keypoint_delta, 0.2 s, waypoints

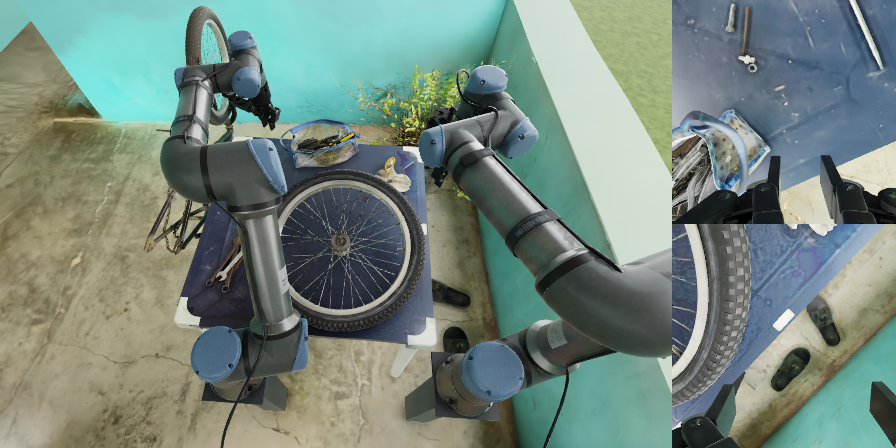R 308 777 636, 0 100 0, 77 0 64, 88. L -240 883 960, 8 100 0, -83 7 55, 28. Camera 1049, 0 85 53, 100 1 0

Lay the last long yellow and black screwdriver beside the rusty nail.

R500500500503500503497500497 L563478495525499512503499501
